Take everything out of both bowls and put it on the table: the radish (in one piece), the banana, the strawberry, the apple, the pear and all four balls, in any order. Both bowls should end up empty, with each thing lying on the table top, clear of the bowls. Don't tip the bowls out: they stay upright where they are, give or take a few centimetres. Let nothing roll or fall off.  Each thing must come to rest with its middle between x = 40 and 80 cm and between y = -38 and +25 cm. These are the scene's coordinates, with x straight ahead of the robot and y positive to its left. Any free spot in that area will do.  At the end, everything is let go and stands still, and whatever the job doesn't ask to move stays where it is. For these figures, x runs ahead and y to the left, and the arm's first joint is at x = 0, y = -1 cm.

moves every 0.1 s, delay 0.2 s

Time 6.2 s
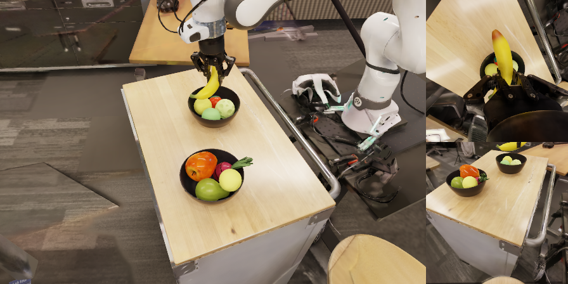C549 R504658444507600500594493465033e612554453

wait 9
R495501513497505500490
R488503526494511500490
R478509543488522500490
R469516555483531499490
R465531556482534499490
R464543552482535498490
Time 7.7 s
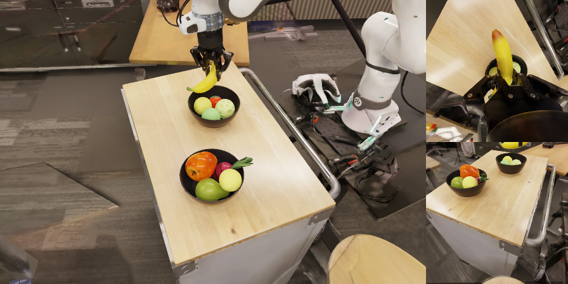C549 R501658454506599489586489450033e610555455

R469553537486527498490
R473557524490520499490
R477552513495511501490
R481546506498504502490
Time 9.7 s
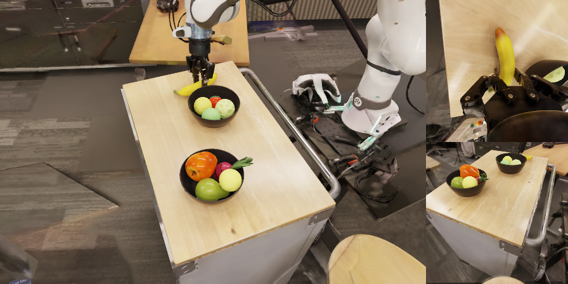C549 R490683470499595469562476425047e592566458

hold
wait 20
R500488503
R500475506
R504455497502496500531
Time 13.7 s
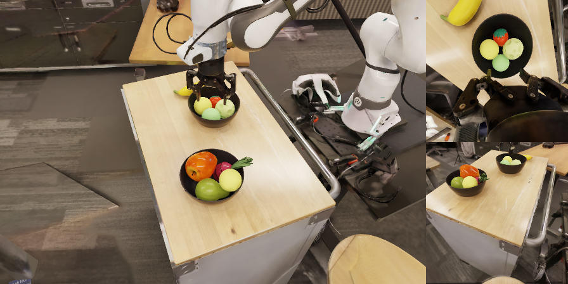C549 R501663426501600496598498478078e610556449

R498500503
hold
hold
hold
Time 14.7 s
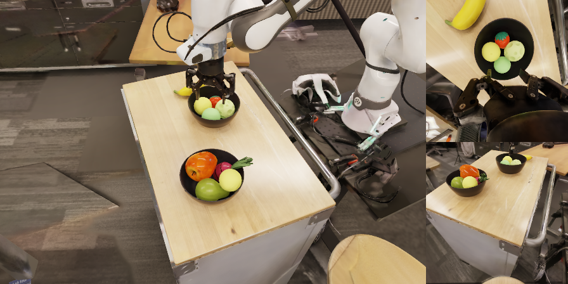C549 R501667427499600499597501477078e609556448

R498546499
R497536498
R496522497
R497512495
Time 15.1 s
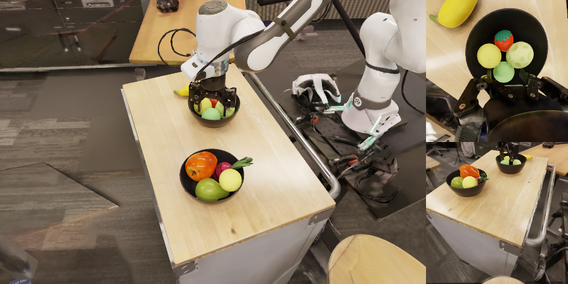C549 R501680428498600501597502477078e606558446

R497507495498500499460
R498505495498500499460
R498505495498500499460
R498504495498500499460
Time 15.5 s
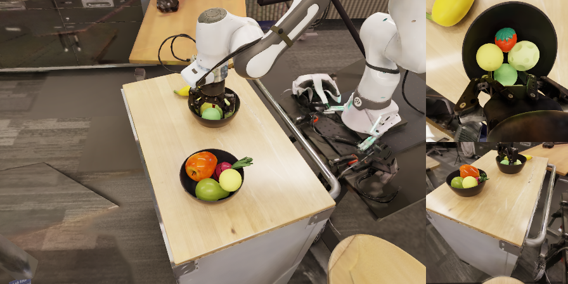C549 R501681428498600502597502478065e605559445

R498504495498500499460
R498504496498500499460
R497494497498500500460
R497485498499499500460
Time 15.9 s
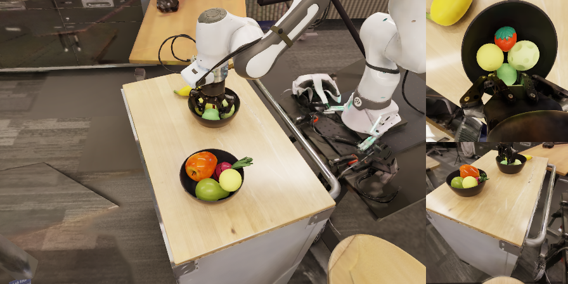C549 R501681427498600500597502477050e605559445

R498469499
R500454501
R503444502
R505440504
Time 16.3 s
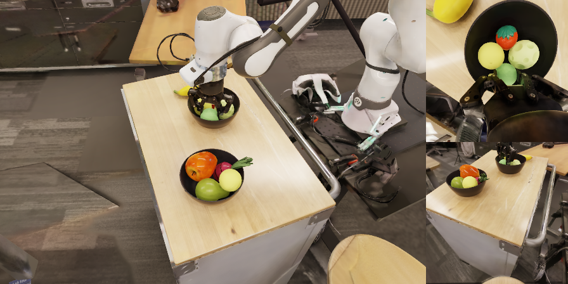C549 R499677426497600499597503477050e606558446

R507455506
R507472508
R507487509503500498490
R507494510503500498490
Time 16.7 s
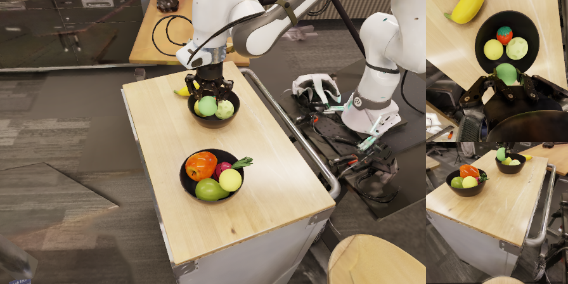C549 R499663425497600497597503477050e610556448

R506496509503500498490
R505495509503500498490
R504495508
R503494506
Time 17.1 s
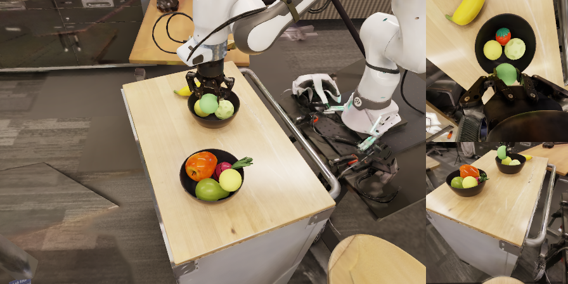C549 R500663426498600499598501478050e611555448

R502495503
R501496501
hold
hold
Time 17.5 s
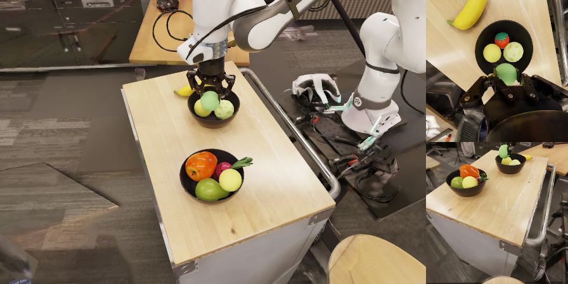C549 R500662427499600499597501478050e611555449

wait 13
R494497487
R487493474
R476492452
R467492435501500499490
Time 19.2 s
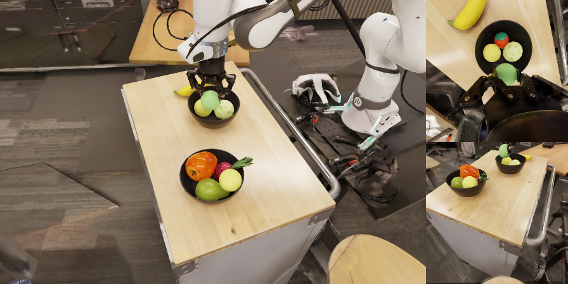C549 R500661425498600500597501477050e610556447

R465513435
R466533441
R473550460
R478556475
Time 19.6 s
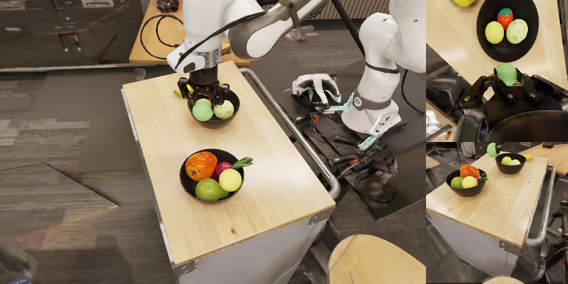C549 R494661408498600501598502478050e604560442

R482549486
R485539490497501500490
R488525491497501501490
R490515492496501501490
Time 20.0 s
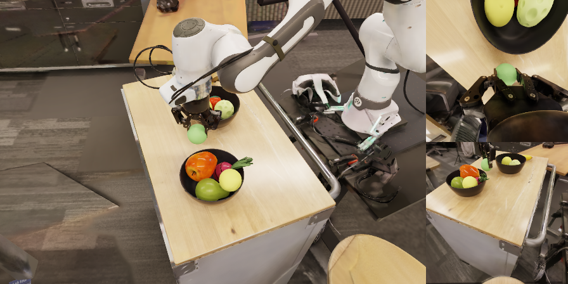C549 R491678404501600504598500478050e596567435

R491506492496501501490
R491502493496501501490
R492500493496501502490
R492500493496501501490
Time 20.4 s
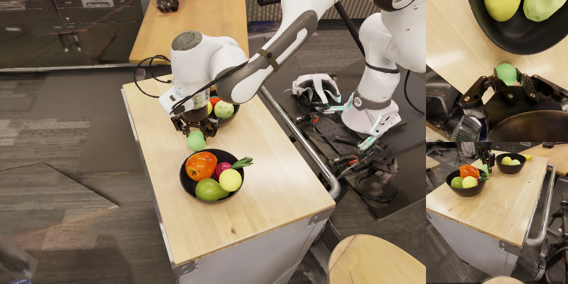C549 R490682404501600504598500478050e594570434

R493501493496501501522
R493501493496501501522
R493501495497500501522
R495501497498500501515
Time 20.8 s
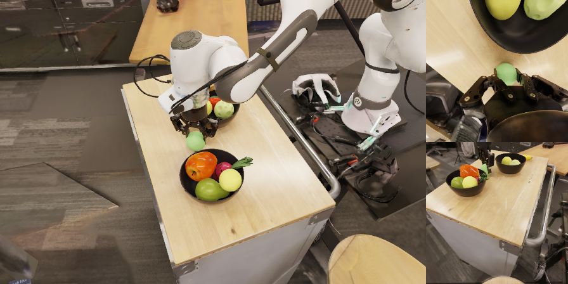C549 R489681403501600502597500477061e594570434

R497501498499499501506
hold
hold
hold
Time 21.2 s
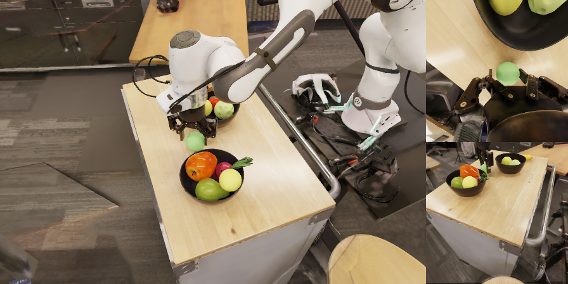C549 R488682402500600501597500476072e593570434

hold
hold
hold
hold
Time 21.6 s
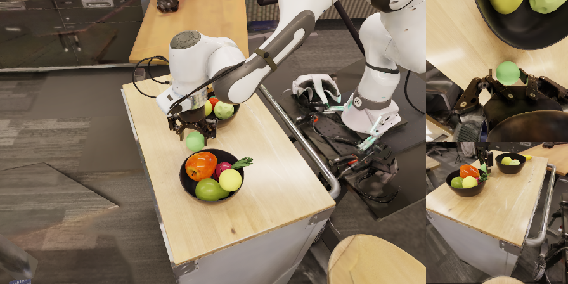C549 R488682402500600500597500477072e593570434

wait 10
R503486503
R505473505
R513462517500508500500
R523454528501515499500
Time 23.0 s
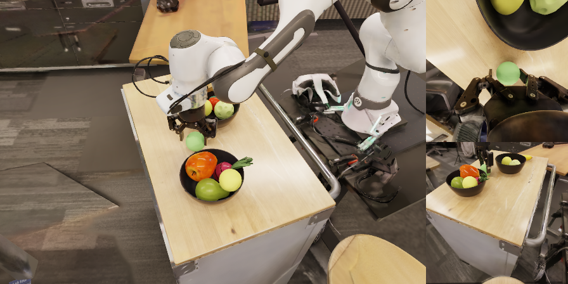C549 R487680402499600500597501477072e594569435

R531461535501528498512
R536470535502538497512
R537481532503544497509
R536489529503546497500
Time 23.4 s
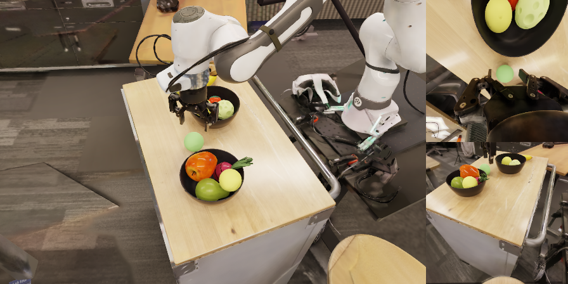C549 R491668411498600499588501452084e600563440

R534493528504547498500
R533495528504548498500
R531495528504548499500
R530494528504548499500
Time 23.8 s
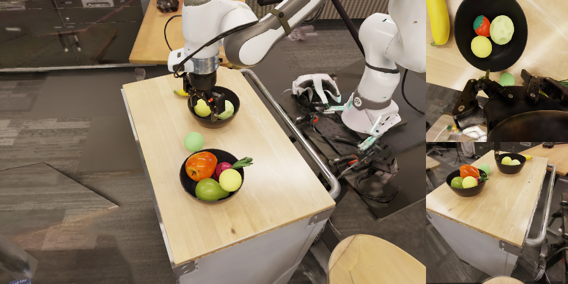C549 R498666419501600500557500418084e607558444

R529494530504548500500
R529494531504548500500
R529494531504544501500
R529494531504541501500
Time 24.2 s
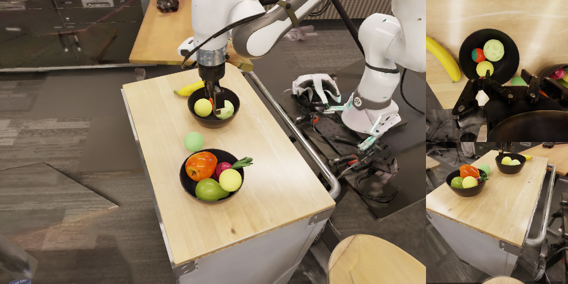C549 R503665427503600501518501402084e611555447

R523495521503528501500
R517496511503516501500
R511497504503508501500
R507499501503505500500
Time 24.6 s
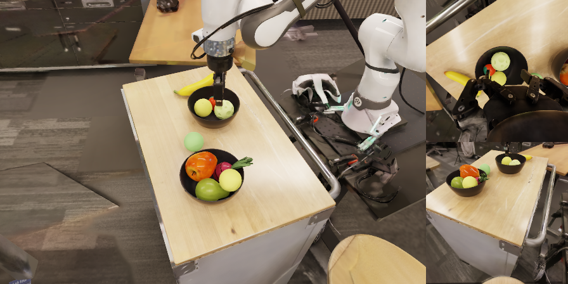C549 R509664434503600501487502401084e616553451

R505500501503503500500
R504500502503503500500
R504499502502502500500
R503498501
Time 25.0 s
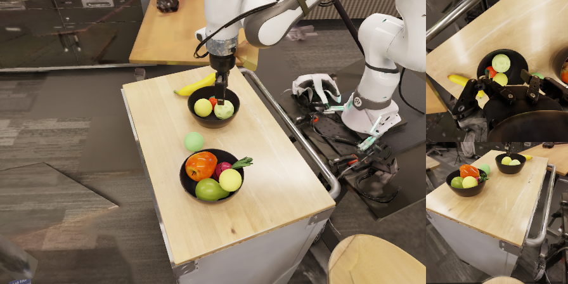C549 R510664434504600503483504401084e617552452

R502498501
R501498501
hold
hold
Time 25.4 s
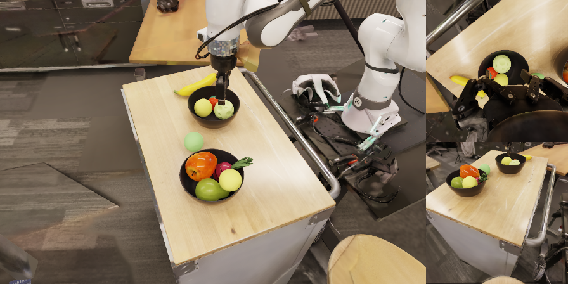C549 R510664434503600504482504402084e618552452

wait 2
R502518500500498500500
R503534500500497500500
R502547501500497500500
R500553501500497500500
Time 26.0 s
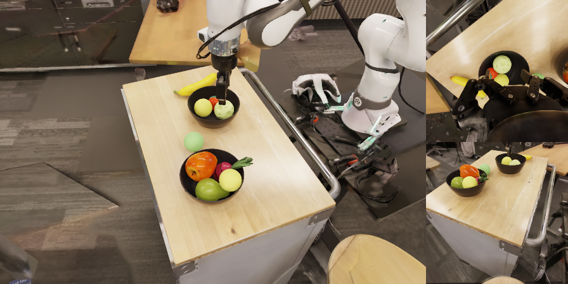C549 R512667435503600504482504402084e617553451

R497546500
R495537498
R494524497498498500500
R494514496497498500500
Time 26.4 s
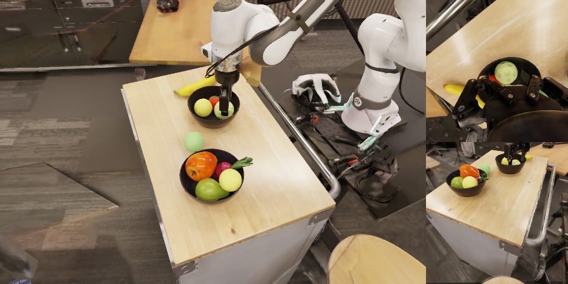C549 R513680436503600506483506402084e614554449

R494508496497498500460
R494506497497498500460
R494505497497498500460
R494505497498498500460
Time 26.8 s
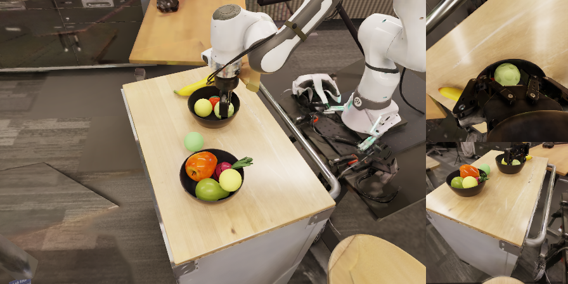C549 R513681436503600505483506402070e613555448

R495505498498498500460
R495504498498499500460
R495495499499499500460
R496485499500500500460
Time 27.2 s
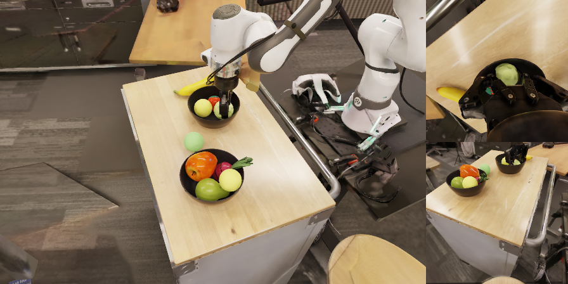C549 R513681435503600504485504401054e612555448

R496469499
R498454499
R502444500
R505439502
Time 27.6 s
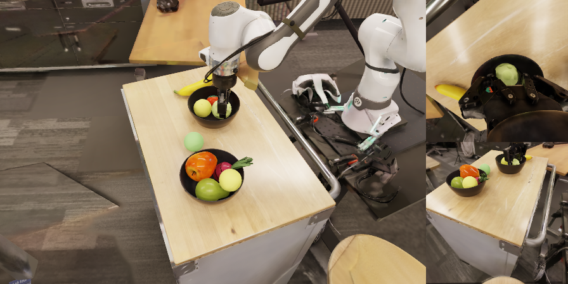C549 R510678434502600503485503401054e613554449

R507453504
R509469505502502499490
R509484506503502498490
R508492506503502498490
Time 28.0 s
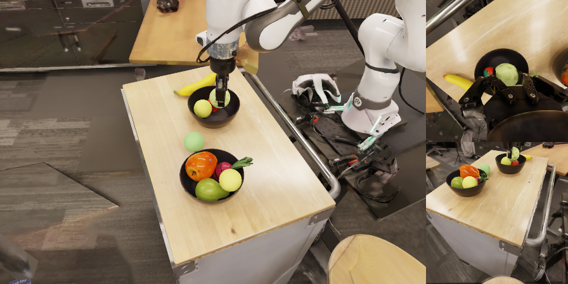C549 R509664433501600500487501401054e617553452

R507494507504502498490
R507494506504502498490
R505494505503502499490
R504494502
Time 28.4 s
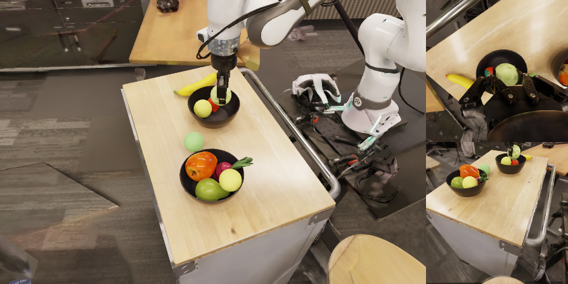C549 R511664434503600502486503401054e618552453

R502494500
R502496499
R501499498
hold
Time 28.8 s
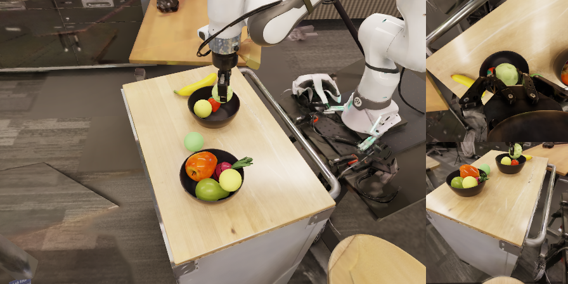C549 R511662435503600504485504401054e619552453

R500502499
R500502500
R500502501
R500502501
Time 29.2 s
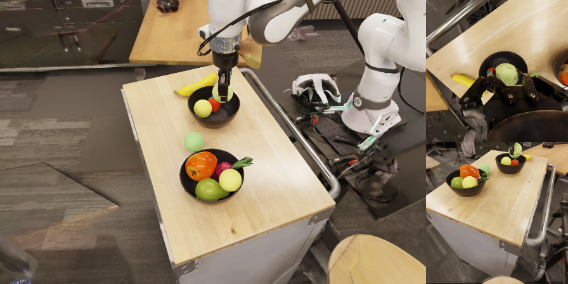C549 R512662435503600504485504401054e619552453

R500502501
R500502501
R500502501
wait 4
R486498502
R474495504
R452493508499500501490
R435492510
R423495511498499500490
R416499512497498499490
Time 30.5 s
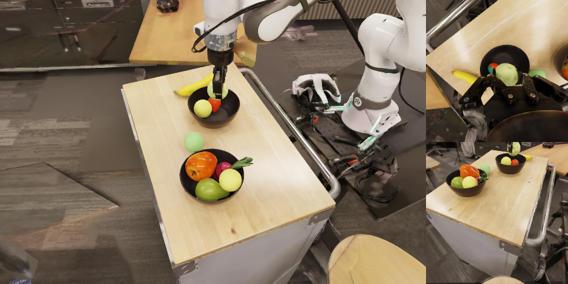C549 R501659438501600504483504402054e612555450

R416511511497498499490
R417521509497497499490
R431536506498497499490
R444547502498497499490
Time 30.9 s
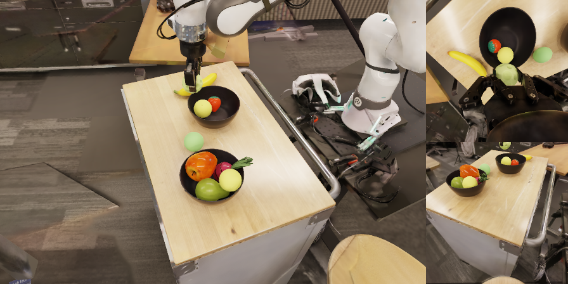C549 R480660443499600502482502402054e598564445

R461550498497497499490
R471548496497497499490
R478538496496497500490
R483530496496497501490
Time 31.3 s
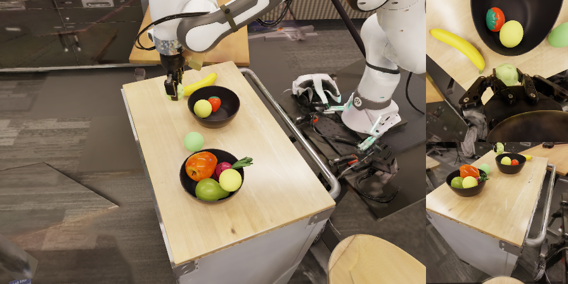C549 R471675444502600504483504402054e586574442

R486520496496498502490
R488513496496498502490
R489507495495498502490
R490504495495498502490
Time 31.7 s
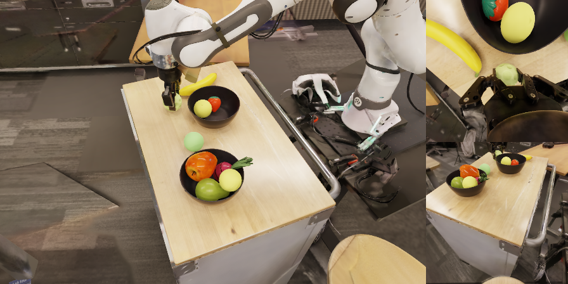C549 R469681444502600504483505402054e583578441

R491503496495498502490
R491503496496498502490
R491503496496498502521
R491503496496498502521
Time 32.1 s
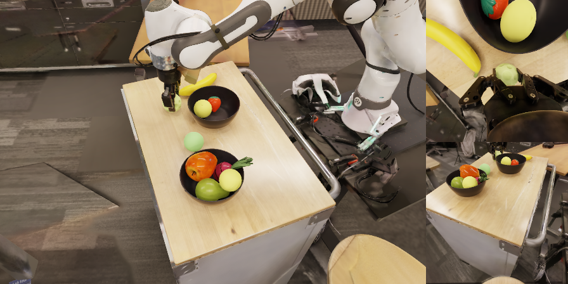C549 R469682444502600504483504401054e582579441

R493503498496499501521
R495502499497499501514
R497501500499499500505
hold
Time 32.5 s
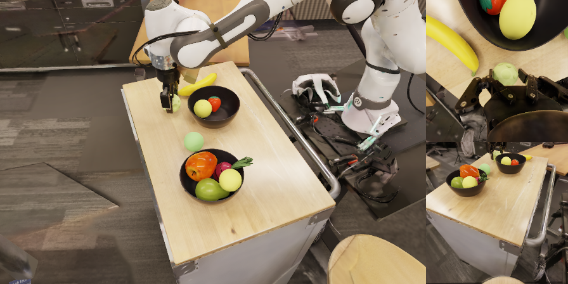C549 R467682444500600500485500401076e582579442

hold
hold
hold
R502500501
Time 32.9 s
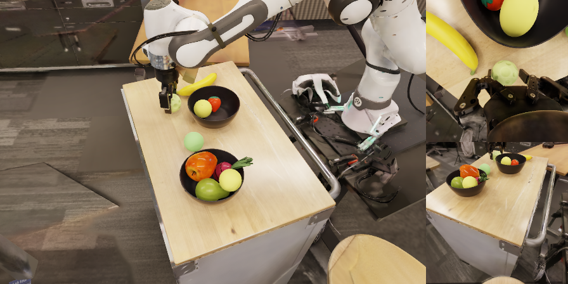C549 R466682443500600500485500401076e581580442

R502500501
R502500501
R502500501
R502500501
R502500501
R502500501
R502499501
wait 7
R502489499
R503478499
R516463495501500501500
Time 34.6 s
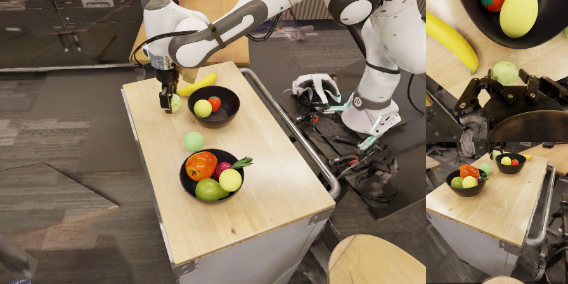C549 R467682443501600500486500401076e582579442

R528451492503499501500
R548452486509495503500
R566458481514491505500
R574473478515489506500
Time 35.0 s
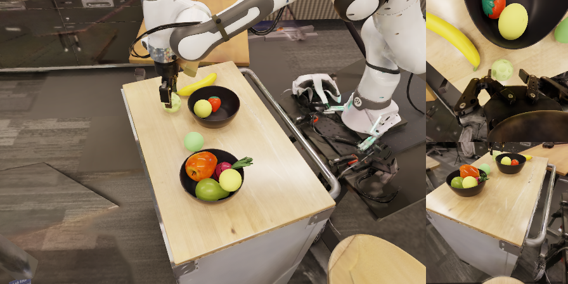C549 R469671442499600505488505401076e588574441

R574485477514488507500
R565494482510491506500
R555499488506493505500
R537501494502496504500
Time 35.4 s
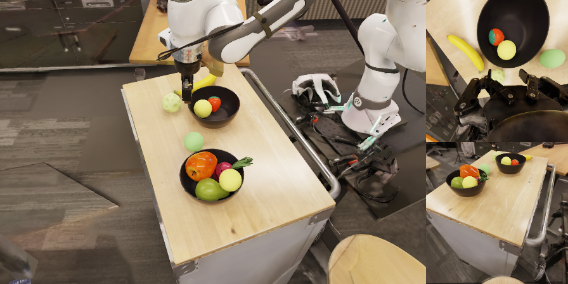C549 R487663436494597524499524403076e602562440

R522501498499498504500
R511501500498499503500
R506501500498499503500
R504501498499499503500
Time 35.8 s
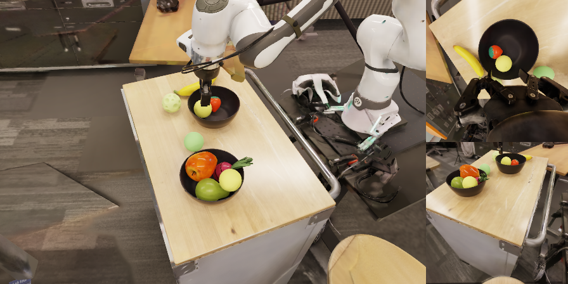C549 R495663435492596526502526404076e610557443

R503501496499499503500
R503501496
R503500497
R502499499
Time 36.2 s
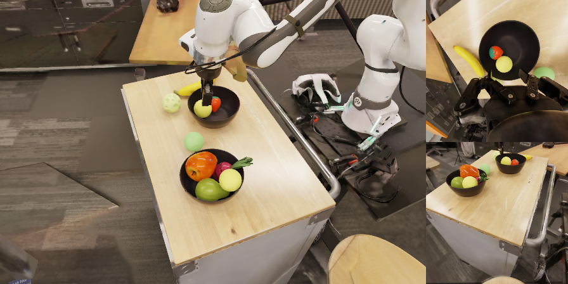C549 R496663435490596526502526403076e611556444

hold
hold
hold
hold
